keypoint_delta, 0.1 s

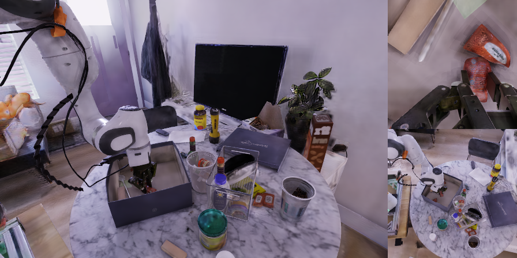R -217 553 582, 0 100 -1, 50 1 87, 28. Camera 571, -2 45 89, 100 4 0

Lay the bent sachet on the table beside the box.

R505496497514500525486500477
